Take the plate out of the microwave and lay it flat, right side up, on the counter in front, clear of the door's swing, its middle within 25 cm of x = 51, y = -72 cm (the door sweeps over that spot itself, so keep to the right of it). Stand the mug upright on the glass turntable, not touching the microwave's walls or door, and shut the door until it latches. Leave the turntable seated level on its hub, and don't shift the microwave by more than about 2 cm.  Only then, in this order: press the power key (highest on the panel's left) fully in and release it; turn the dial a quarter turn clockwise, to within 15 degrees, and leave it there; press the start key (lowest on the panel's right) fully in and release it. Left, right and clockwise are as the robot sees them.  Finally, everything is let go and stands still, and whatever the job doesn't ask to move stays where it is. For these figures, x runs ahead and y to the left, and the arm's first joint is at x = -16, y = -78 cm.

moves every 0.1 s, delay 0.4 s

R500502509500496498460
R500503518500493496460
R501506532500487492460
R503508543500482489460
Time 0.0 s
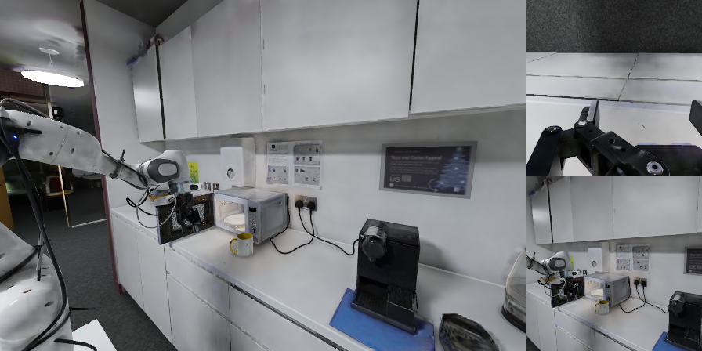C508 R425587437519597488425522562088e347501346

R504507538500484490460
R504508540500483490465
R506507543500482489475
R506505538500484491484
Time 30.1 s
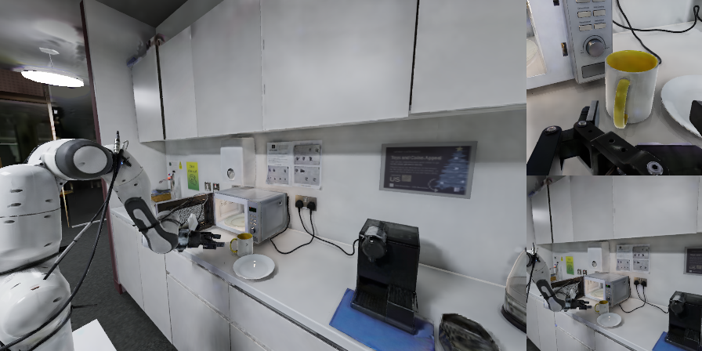C508 R451611479588525541543500410088e371505382

R518510511
R511506506
R505503503
R503501501
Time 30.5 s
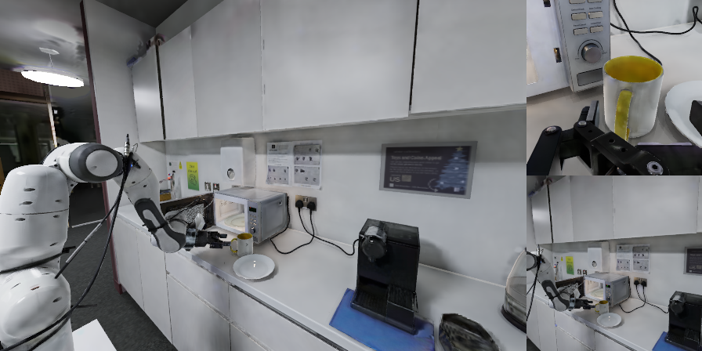C508 R458613482589524539541500409088e375507385

hold
hold
R507502503
R513502506
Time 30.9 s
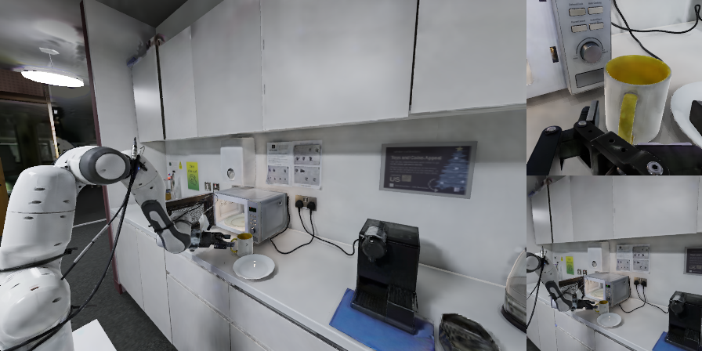C508 R461615485589524539540500408088e377509389

R518503509
R520505511
R521506511
R522507512
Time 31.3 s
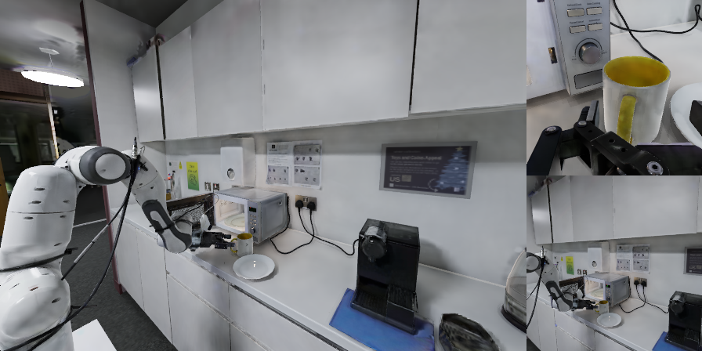C508 R463615485589525539540500408088e378509389

R521506512
R520505511
R513504509
R507503506
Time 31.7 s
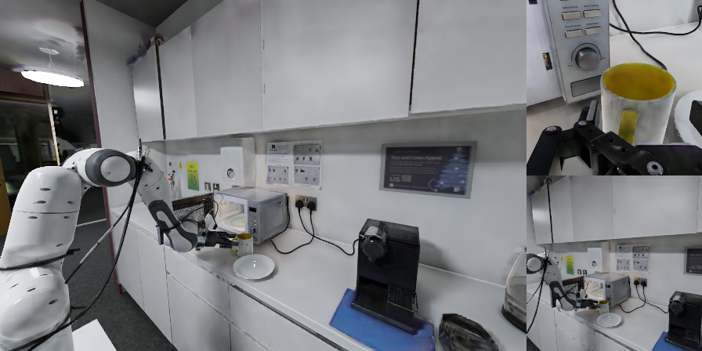C508 R468615487589524539540500408088e381511391

R502503504
R500502503
R499501502500500500460
R499501501500500500460
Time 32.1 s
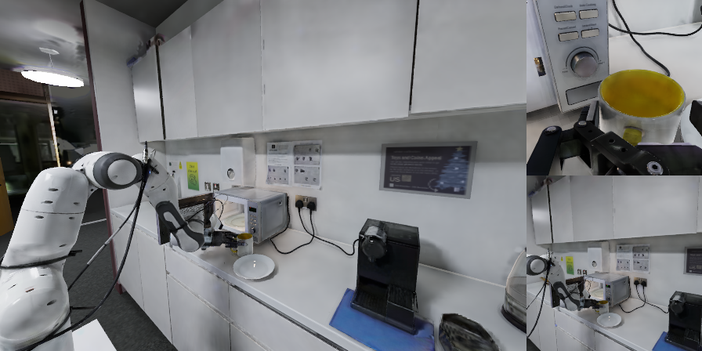C508 R474616489589525539540500408088e384513393

R499500501500500500460
R499501501500500500460
R499500500500500500460
R499500500500500500460
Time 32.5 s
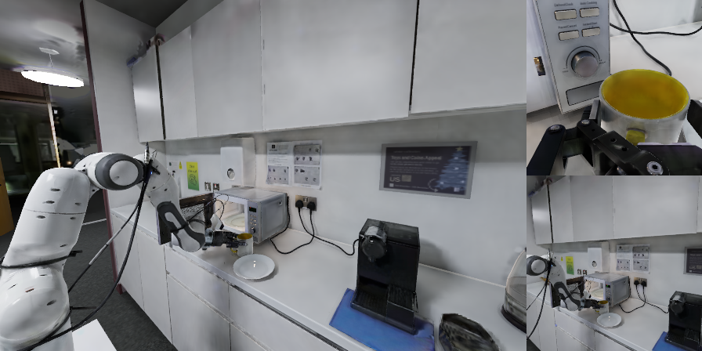C508 R474616490589525539540500408081e384513393

hold
hold
hold
hold
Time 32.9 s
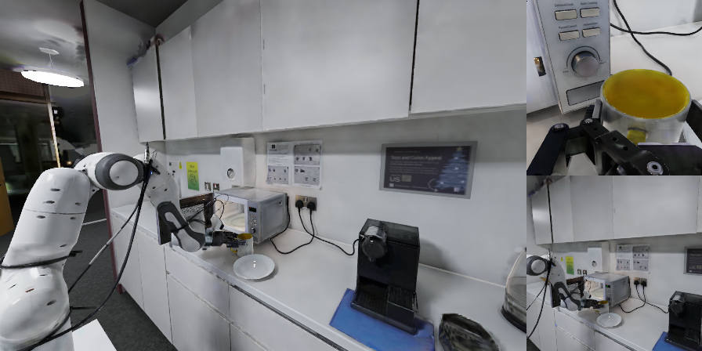C508 R474616490589525539540500408081e384513393

R499488500
R499476500
R499467500
R500459498
R501462496
R501469494
R501477493
R501483493
R500487493
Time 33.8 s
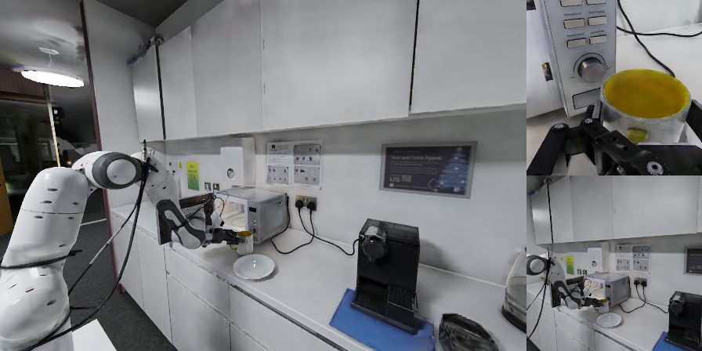C508 R474613492588526540542499409081e383512392

R499491494
R498495495
R499498496
hold
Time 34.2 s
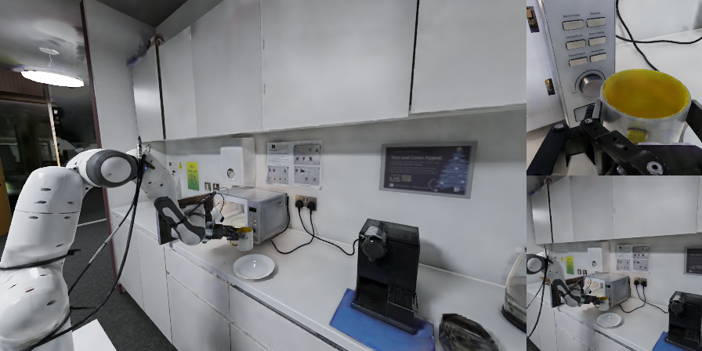C508 R474607491588525539541500409081e382510390

hold
hold
hold
hold
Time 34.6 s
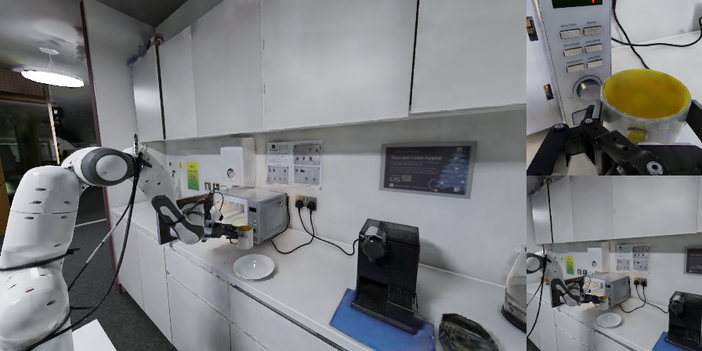C508 R474606490589525539540500408081e381510388

R491499510500497500490
R480497519500495500490
R469495528500492500490
R461493535501489499490
R458492537501488499490
R468493528500490499490
R469493528500490499490
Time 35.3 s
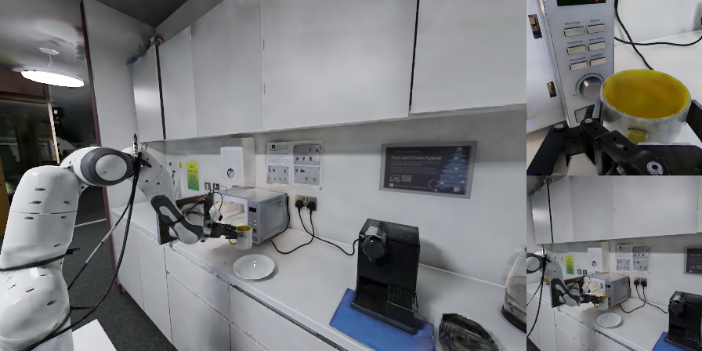C508 R472606491588525540542500409081e380509388

R469492529500490499490
R464492533500488499490
R470492529501490499490
R469492531501490499490
